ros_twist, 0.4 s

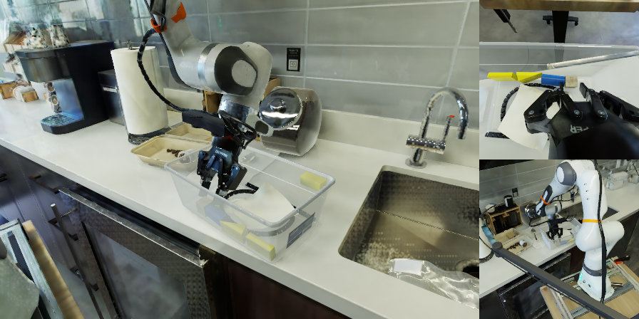R 416 23 41, -51 0 -86, 0 100 0, 46. Camera 81 -439 419, 61 65 -45, 71 -70 -6

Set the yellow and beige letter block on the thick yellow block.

twist: {linear: {x: 0.000, y: 0.000, z: 0.000}, angular: {x: -0.01, y: 0.01, z: -0.03}}
gripper: {position: 0.007}
